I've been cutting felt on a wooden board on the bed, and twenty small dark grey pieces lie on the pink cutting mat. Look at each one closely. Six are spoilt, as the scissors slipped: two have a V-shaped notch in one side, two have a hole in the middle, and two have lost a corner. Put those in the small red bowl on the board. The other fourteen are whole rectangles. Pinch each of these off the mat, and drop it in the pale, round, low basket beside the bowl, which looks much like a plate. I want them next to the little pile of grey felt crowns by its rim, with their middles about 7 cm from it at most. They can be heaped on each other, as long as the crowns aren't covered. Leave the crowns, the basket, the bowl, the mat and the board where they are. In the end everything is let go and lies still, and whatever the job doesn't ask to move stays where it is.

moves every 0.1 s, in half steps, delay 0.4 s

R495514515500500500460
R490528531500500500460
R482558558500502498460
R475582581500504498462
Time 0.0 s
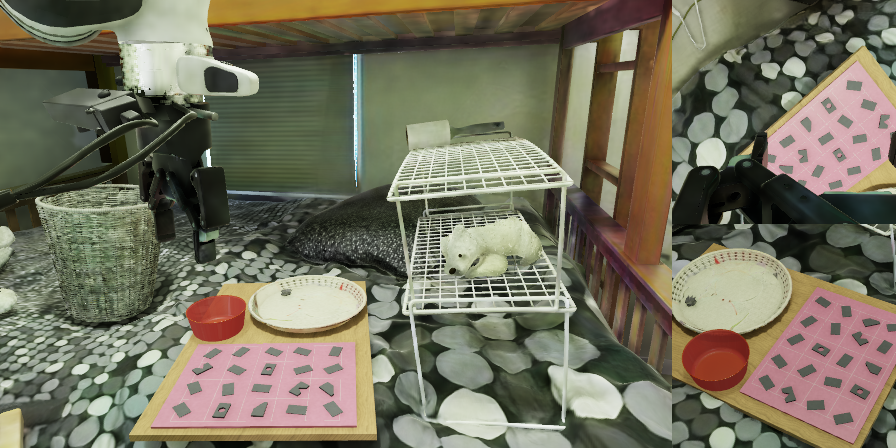C517 R457545370495600501429496570088e362443311

R468608600500504498472
R464624609500504498482
R465632614500504500491
R465636616
R467638616500506500500
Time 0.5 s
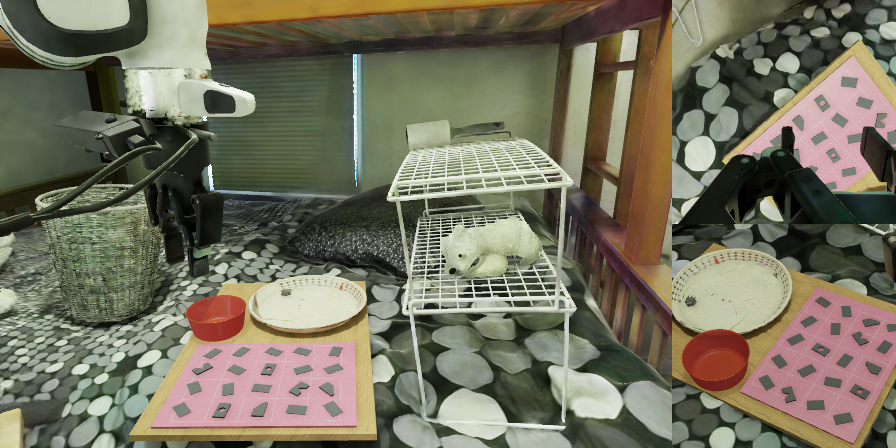C517 R454552377496600501428497569049e366442314

R469640618500506500500
R468640620500506500500
R470640623
R478628612
R484618599498504500500
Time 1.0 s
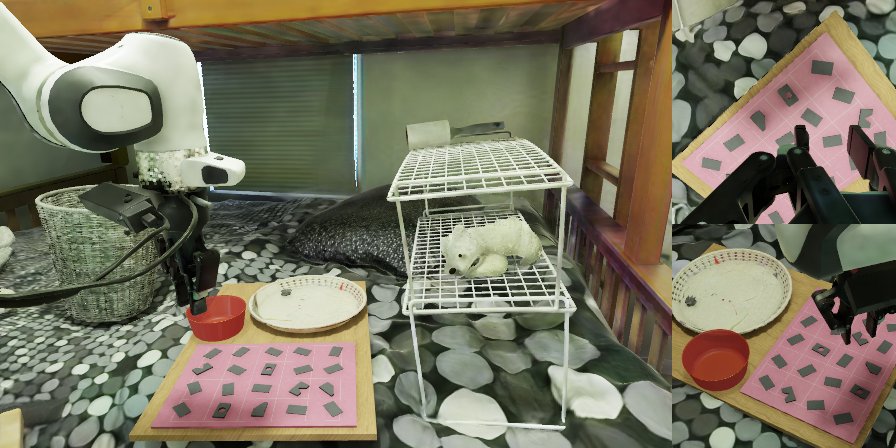C517 R447575397499600501428499570036e382439329

R492594578
R497574562
R505550541498504498500
R511532528
R513516517
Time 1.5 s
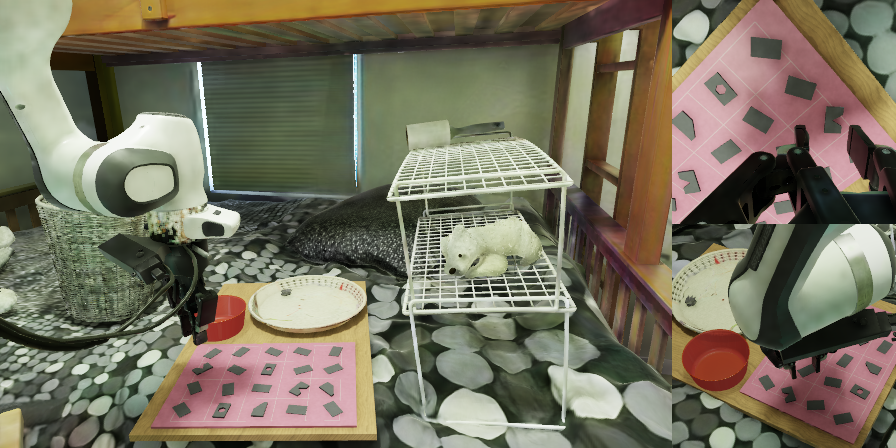C517 R439597415499600501430499571036e402443351

R512508510
R511502506
R509500506
R509500506
R509500504
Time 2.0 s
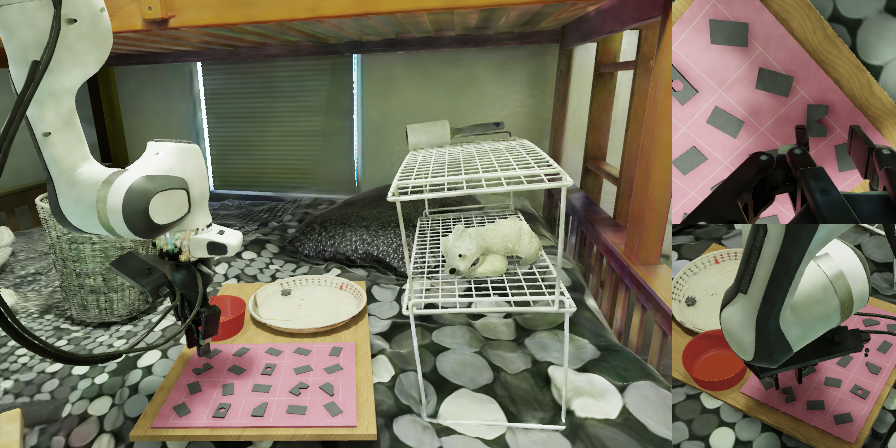C517 R438606421499600500431499572036e410449360

R508502503
R504502503
hold
hold
hold
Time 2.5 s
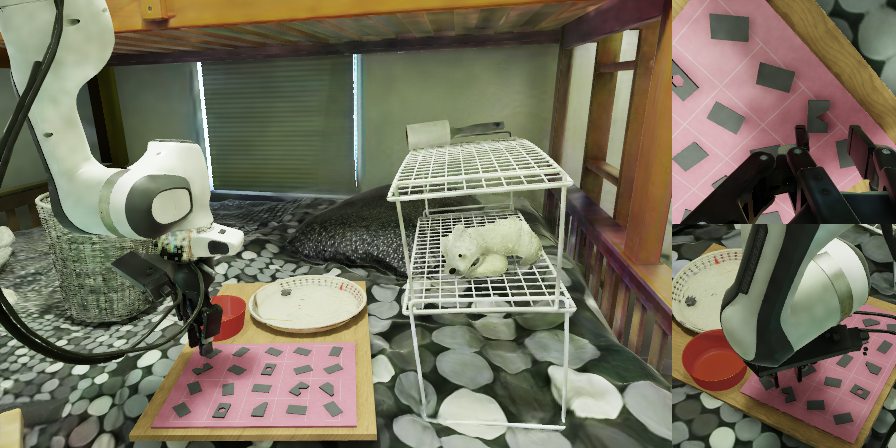C517 R439606422500600500431500572036e410449361

R498516498
R495530495
R493540495
R491546492
R493538495
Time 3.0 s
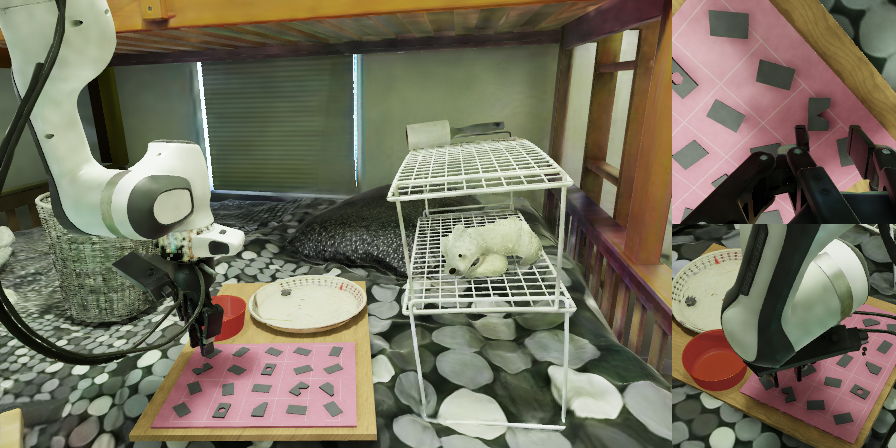C517 R439606422500600500431500572036e410449361

R496530497
R500522500
R502516502
R502512502
R500510502
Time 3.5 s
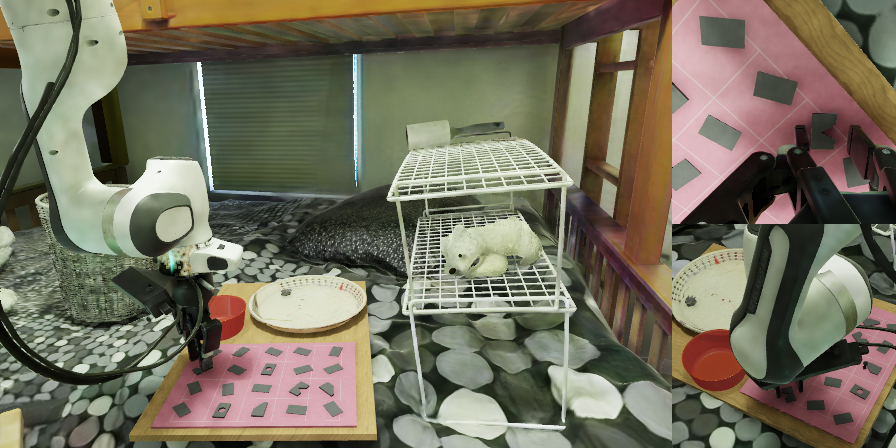C517 R438613421500600500431500572036e413452365

R500510502
R500512500
R500512500
R500512500
R500512500
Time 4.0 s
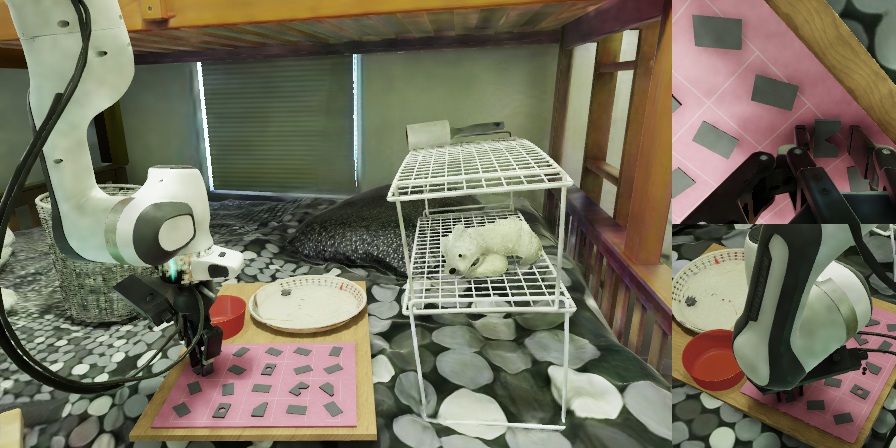C517 R438615421500600500431500572036e414454367

R500512500
R498512500
R498512500
R498512500
R498512500
R498512500
R498512500
R498512500
R498512500
R498512500
R498502500
R498494500
R498494500500502500464
R498494500500502500464
R498494498500500500468
R499496494500500502478
R499480494500500502482
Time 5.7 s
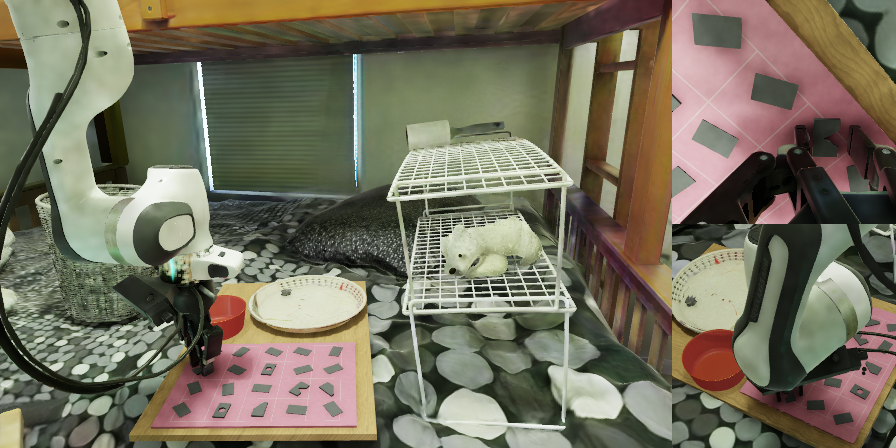C517 R439615421501600500431501572034e414454368

R499466496500500502482
R499434508500500502482
R497402518
R495378548
R493364574
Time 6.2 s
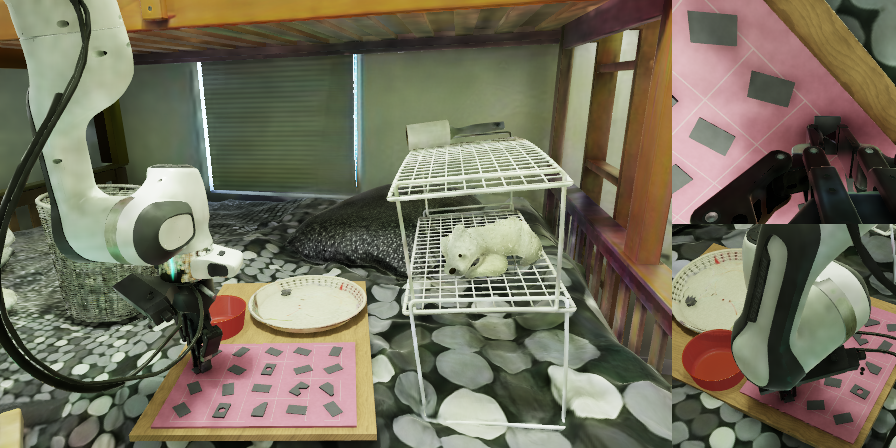C517 R438615422501600500431500572018e413453367

R489390604
R486422623
R483486629
R481542629495502505490
R484586599495502505490
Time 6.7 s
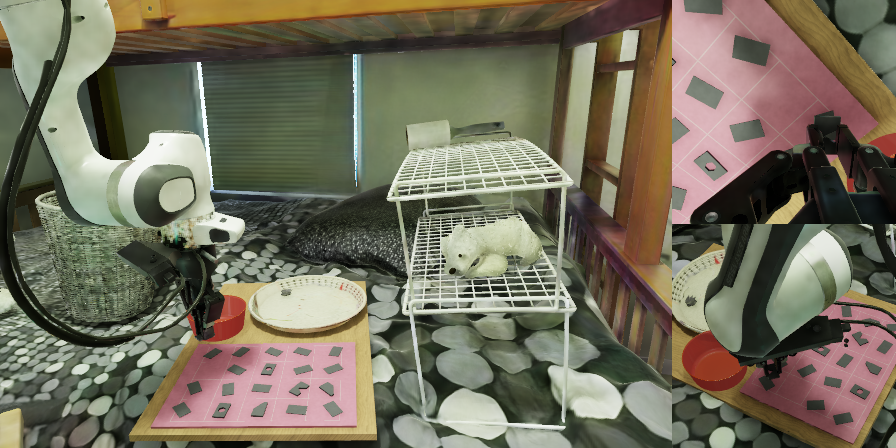C517 R439601431502600501432500573018e409449362

R491610572493500505490
R501602541493500503490
R507582530
R506550521
R503526517
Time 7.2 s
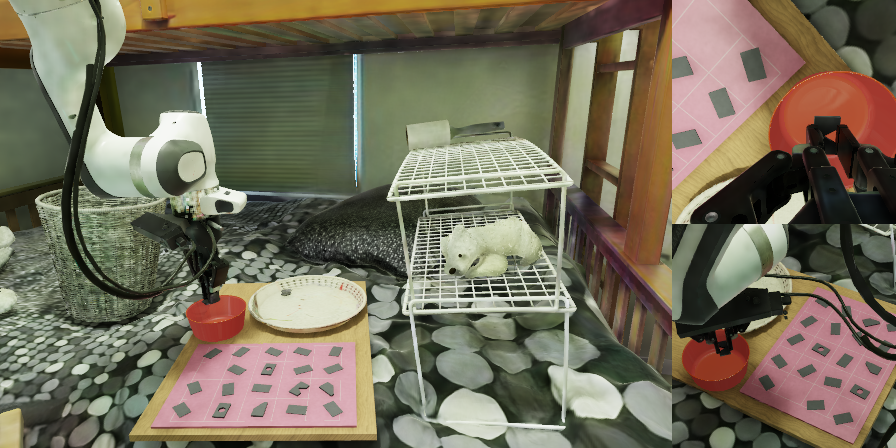C517 R437599452502600502431500572018e410453369

R501508514
R500498512
R498494510
R499494508
R497496508
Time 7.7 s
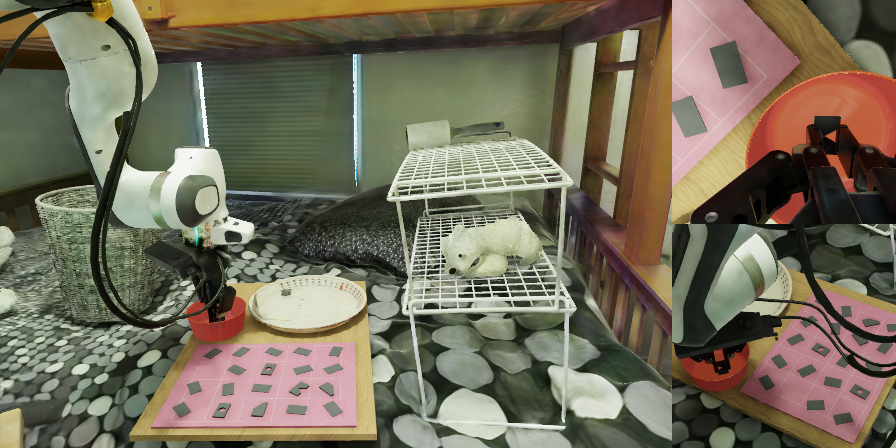C517 R437613455500600499431501573018e415463379

R497496506
R497498504
hold
hold
hold
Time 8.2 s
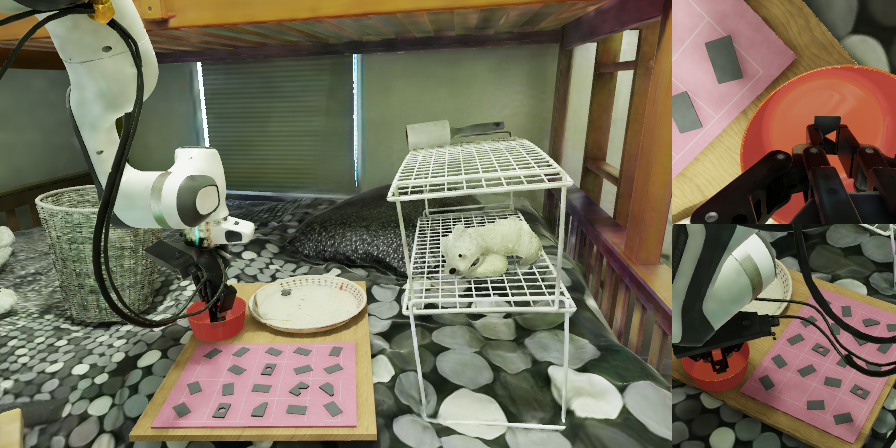C517 R437613456501600500431501572018e415463379

R502494498500500500518
R500488498500500500518
R503468496500498500518
R503448492500496500510
R522420469500494502500
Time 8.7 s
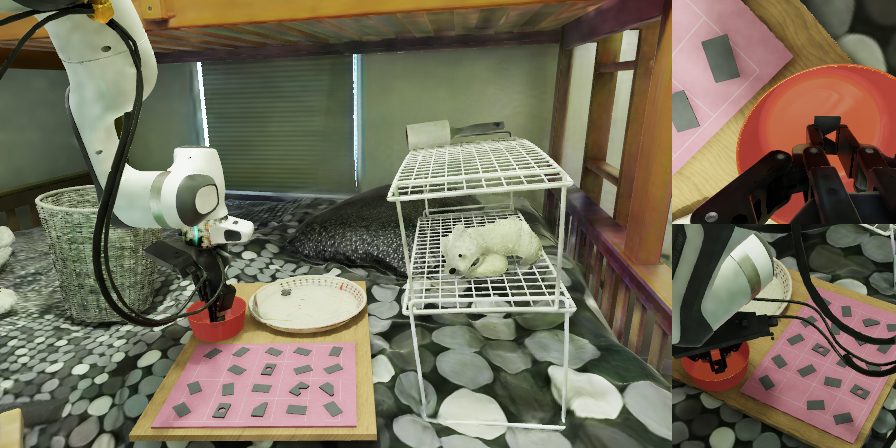C517 R437612456501600500431501572018e414463379

R537400444498492502500
R560402403497490504500
R574410373497488506500
R582436350497488508500
R583458342497488508500
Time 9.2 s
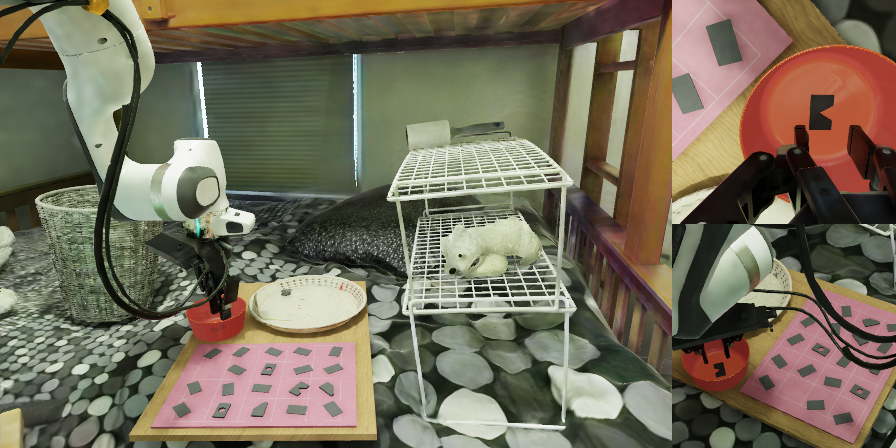C517 R440607457502600501430501572036e414461377

R581482344497488508500
R578496349497486508500
R584512363501486504500
R592522374506488501500
R586534396508488499500
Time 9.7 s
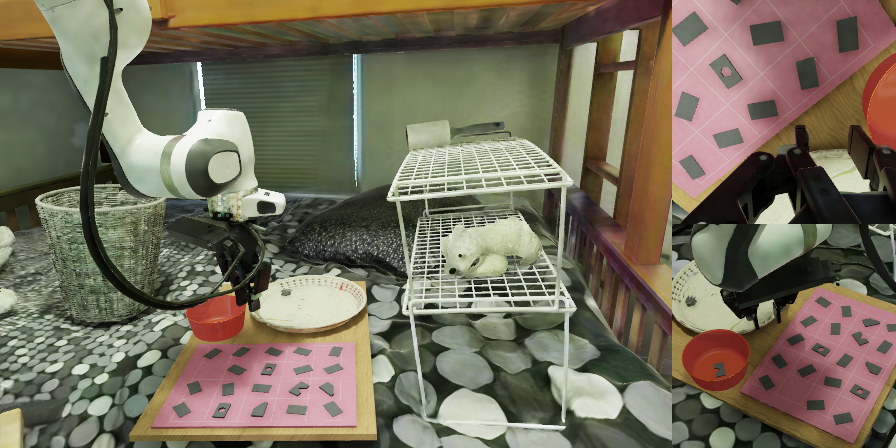C517 R459596438503600501427502568036e415452363

R578544415509488497500
R553556442506488499500
R531564463506488501500
R507566481503492505500
R496564489501494504500
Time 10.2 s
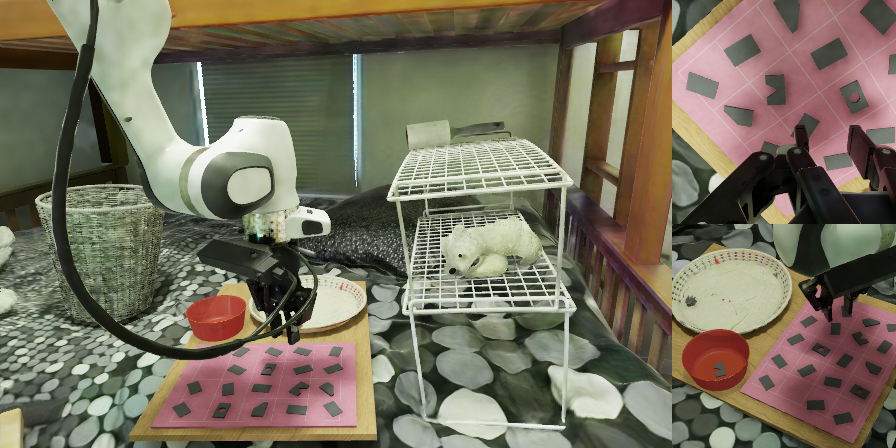C517 R478599413504600500422503563036e420451356

R491552492499496506500
R491542494499496506500
R495530495499496506500
R496524497499496504500
R498518498
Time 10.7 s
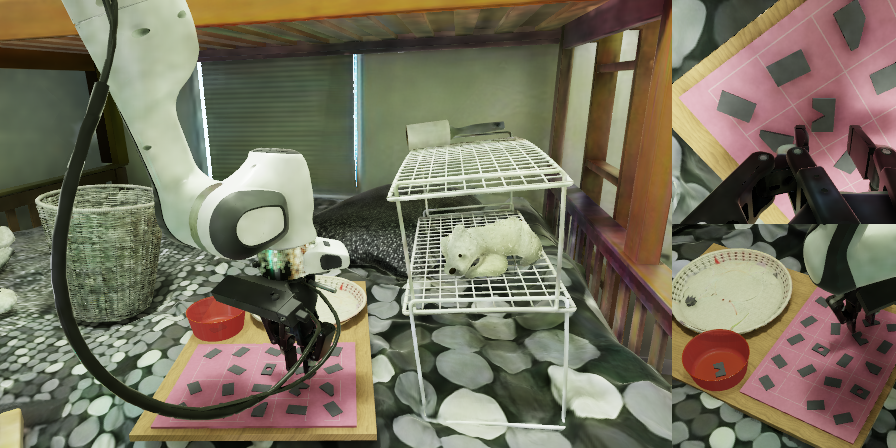C517 R483609406504600502420502560036e427455357

R500516498
R502512498
R502508498
R502506500
R502504500
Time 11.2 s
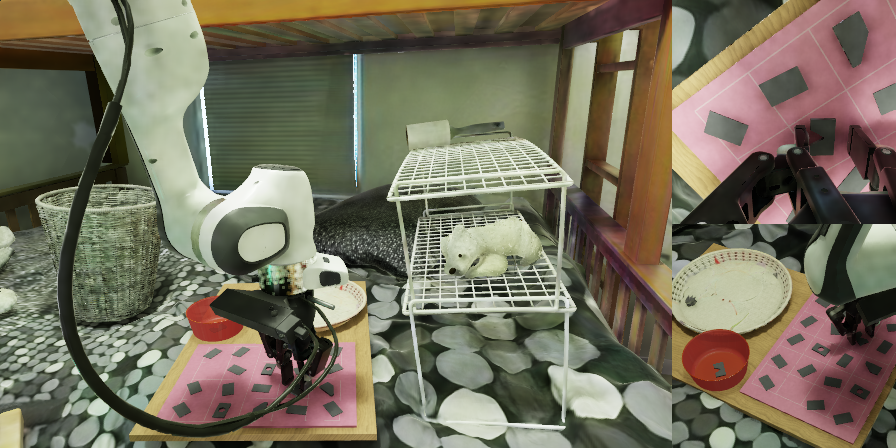C517 R481614405501600500420501560036e430458359

R502504500
R502504500
R502504500
hold
hold
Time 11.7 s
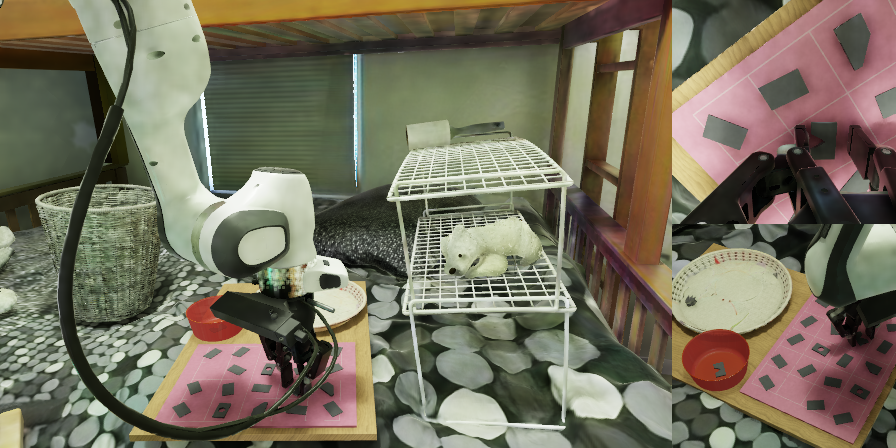C517 R481615405501600500420501560036e430458359

R500496500
R500492500
R500492500500500502464
R500492500500500502464
R498494498500502502468
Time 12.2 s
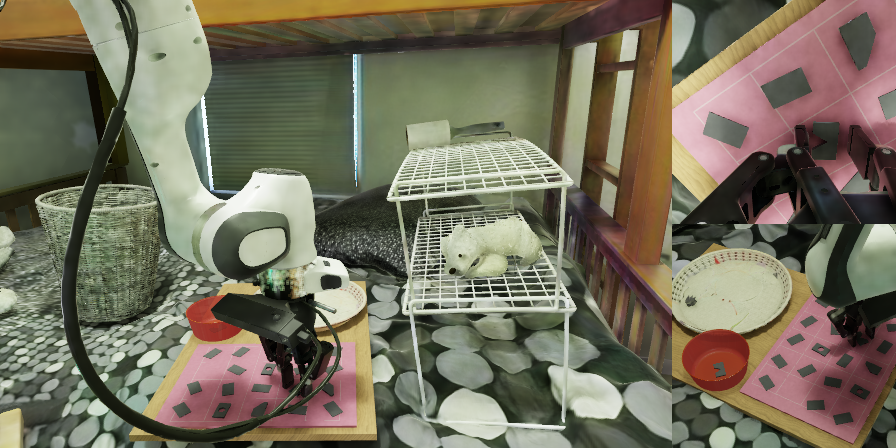C517 R481615405501600500419501558036e430459359

R496494497500502502478
R494478499500502502482
R492464501500502502482
R479432515500502502482
R464402528
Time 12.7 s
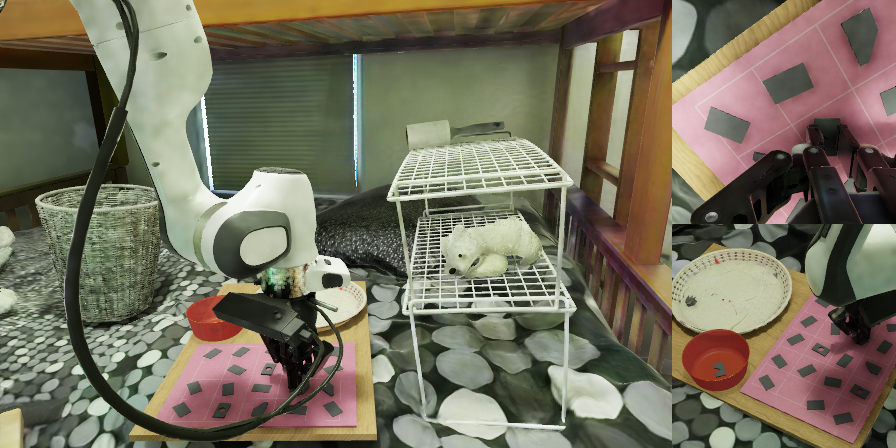C517 R482615405501600501418501558018e430459359

R435382555
R412374574
R388388592
R374406599
R370434603495504503490
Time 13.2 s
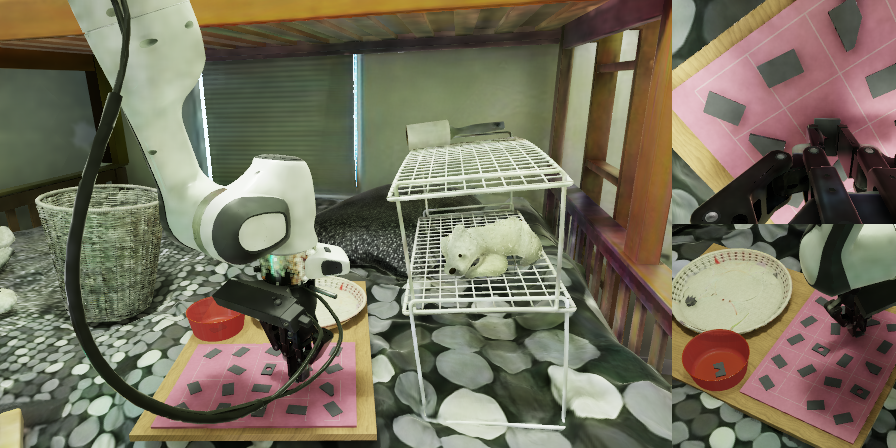C517 R481609409501600502419500558018e427456358

R372454603495506503490
R379482606496506501490
R385500609496506501490
R396538605494504501490
R407570601494504501490
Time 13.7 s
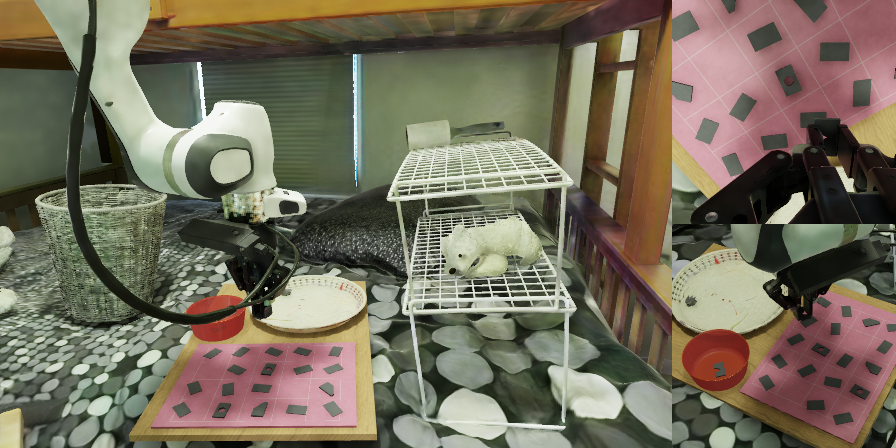C517 R463592429501600502417500556018e414449357

R435596578492504499490
R458612562494504499490
R485602540
R501586527
R509558516
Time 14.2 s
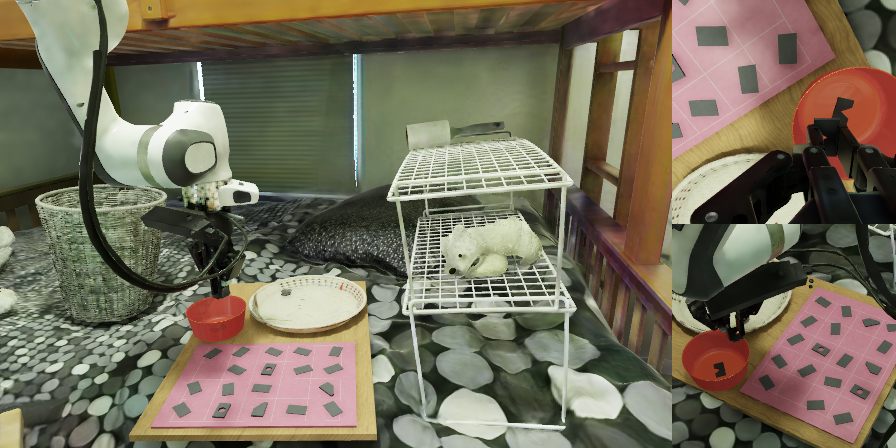C517 R441594449500600502418499557018e410452365

R510534512
R508516512
R504506509501502494490
R503502507
R501500506
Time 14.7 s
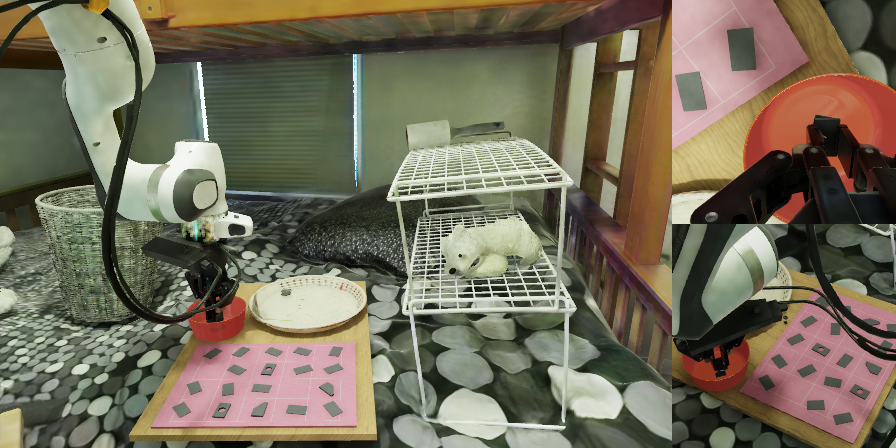C517 R436610454498600500418498558018e415461377

R501502504
R501502504
R502502502
hold
R502496500500502500518
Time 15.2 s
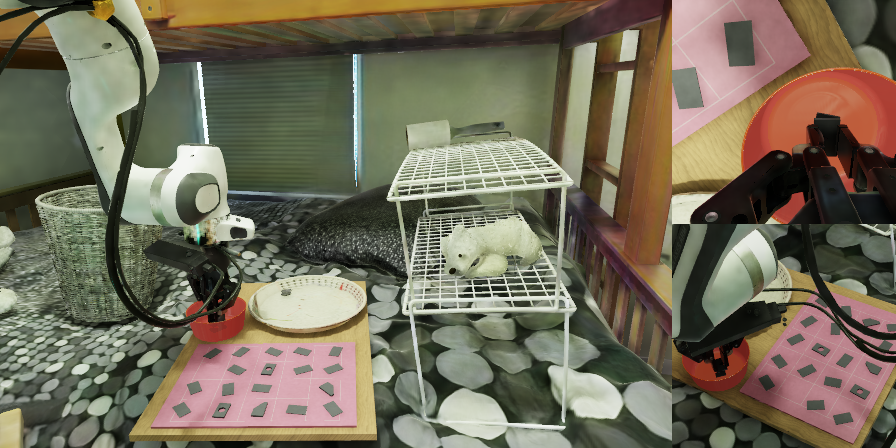C517 R437611455498600500418499558018e416462378

R502492500500500500518
R503470496500496500518
R505448495500490500517
R522422467500480500507
R542402438498470502500
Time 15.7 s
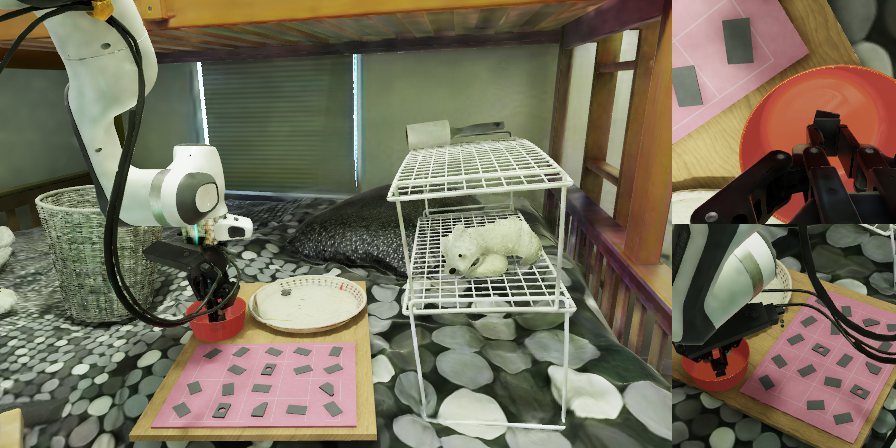C517 R437611456501600500419500559018e415462378

R568416390495466503500
R585440355495464503500
R596474340497464504500
R595502342500464502500
R585518369504464501500
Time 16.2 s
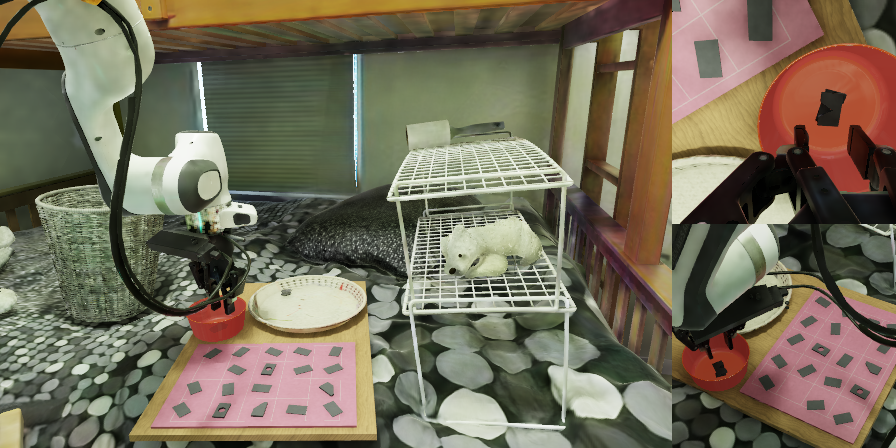C517 R442604455502600502414501551036e415459374

R576526392506464499500
R553532418504466499500
R537536440502468500500
R513546462500476502500
R498552477499484504500
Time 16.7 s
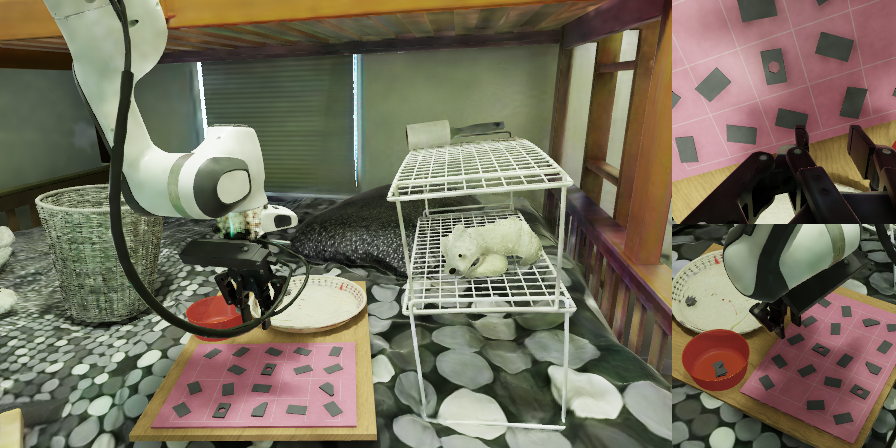C517 R463602431503600502406503533036e419454362

R489546484499490504500
R488540486497492506500
R492528486497494504500
R496518489497494504500
R499512494
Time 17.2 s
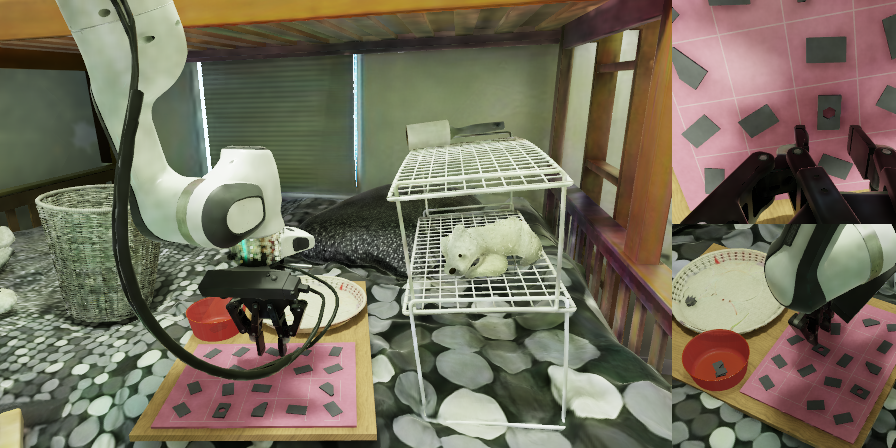C517 R469610421503600502402503520036e425456361

R501508496
R502506498
R502502498
hold
hold
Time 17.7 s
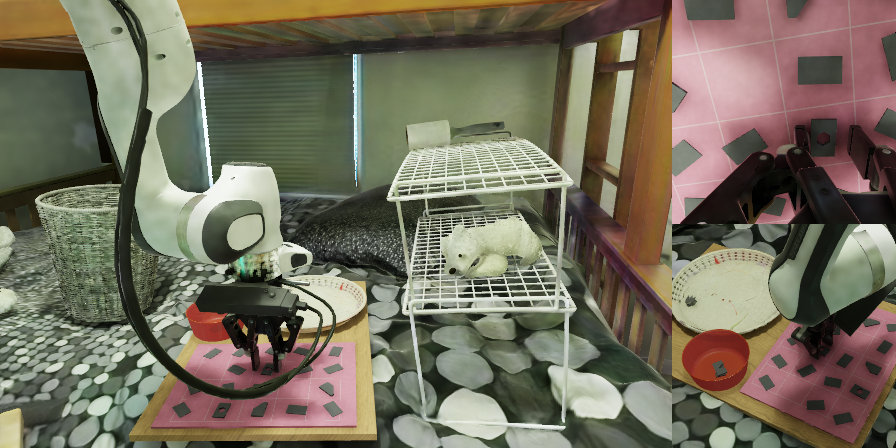C517 R467615419501600500402501519036e427459362

hold
hold
hold
R502498500
R500494500
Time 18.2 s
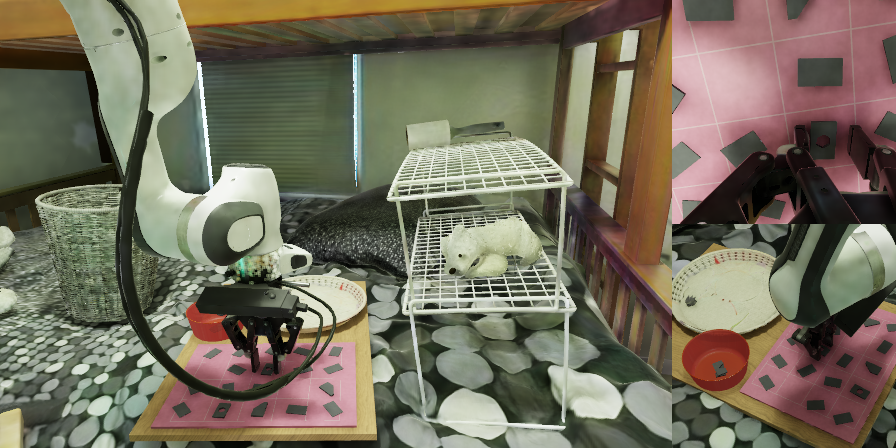C517 R467615419500600500402500518036e428459363

R500494500500500500464
R500494500500502502464
R498494498500502502467
R498496498500502502478
R496478497500502502482
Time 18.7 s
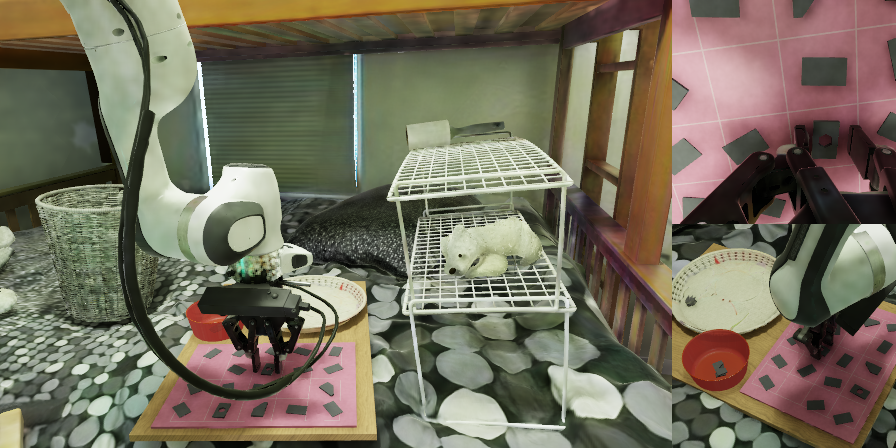C517 R468615419501600500401501516034e428459363

R494462499500502502482
R481424513500502502482
R467392527
R437374558
R410368581
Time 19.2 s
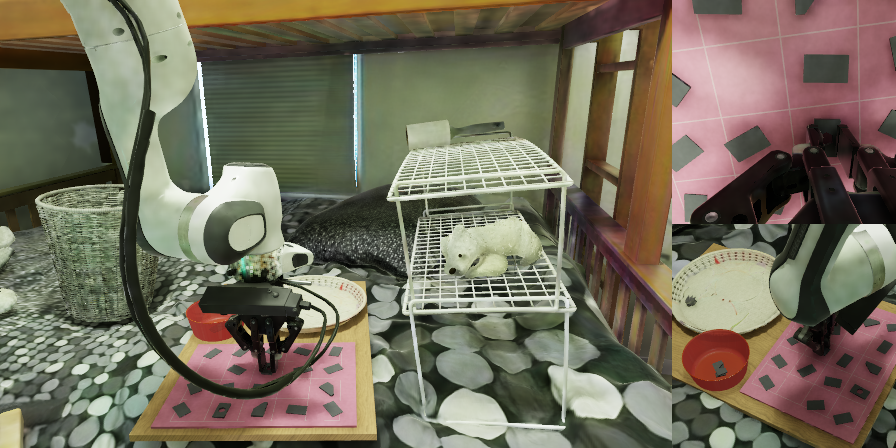C517 R468615419501600501401501516018e427458362

R388392604
R373420619495504503490
R370474623495506503490
R376520622495508503490
R411568590493508503490
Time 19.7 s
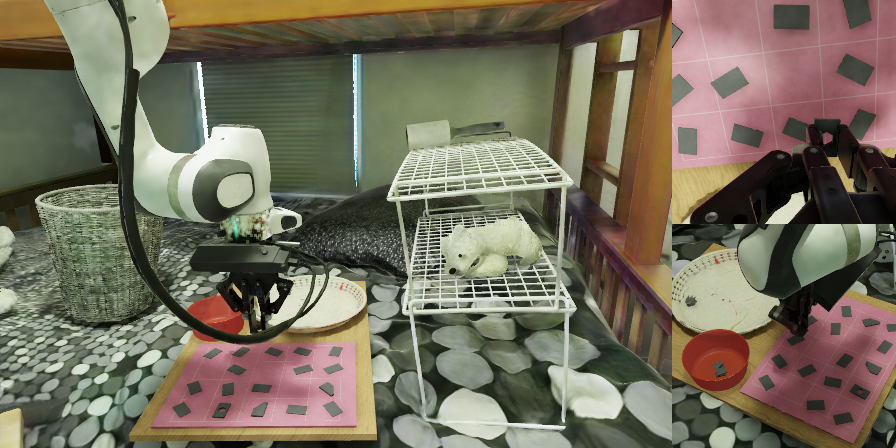C517 R462599430501600503401501515018e419453360

R442602563493506503490
R478604533493506503490
R500594520496506501490
R508566514
R508540512
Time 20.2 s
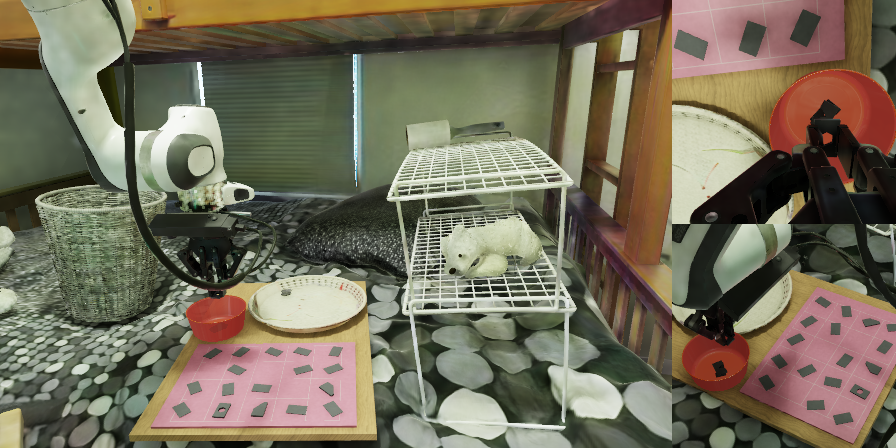C517 R439596452501600503401500515018e413453367

R504518511
R501504508
R499498508
R499496506
R499498504
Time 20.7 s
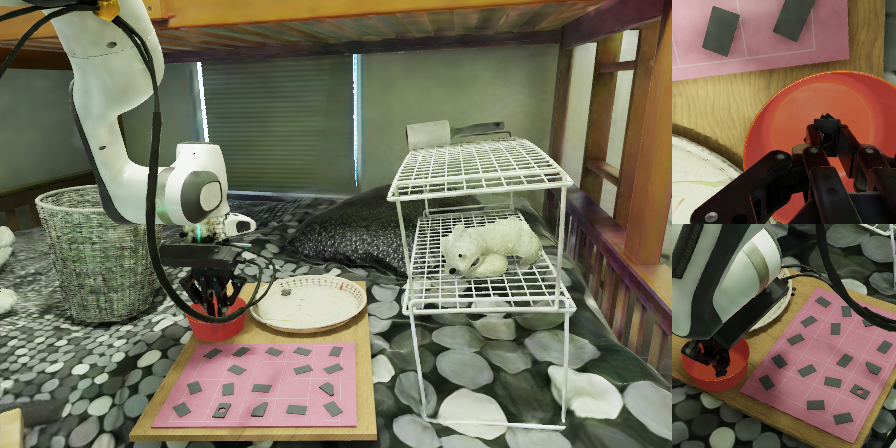C517 R438611455499600500401499516018e418462376

hold
hold
R498494500500502498518
R500488500500500498518
R501466494500500500518
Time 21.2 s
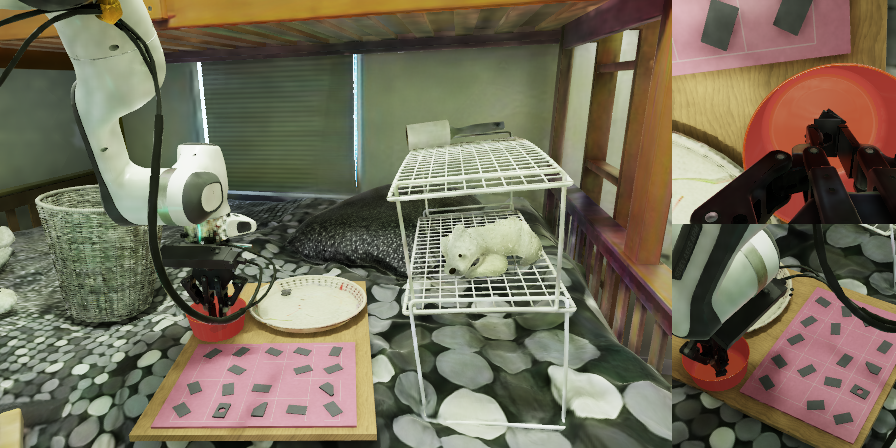C517 R438611456499600500401499516018e419463377

R504446489500500500510
R510422453
R516408413498498502500
R522420358
R527440316495496503500
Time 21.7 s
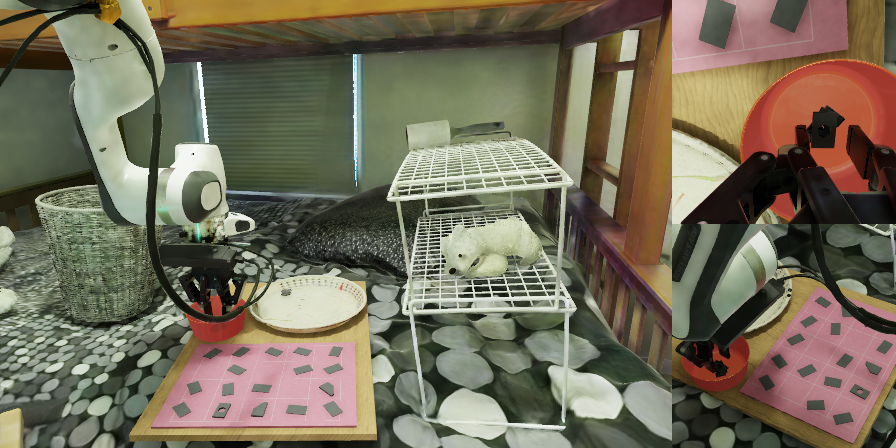C517 R438610457500600501401500517035e418462376

R527468292495494503500
R526488287497494504500
R528504298504494501500
R532510311506494499500
R536516334509496497500
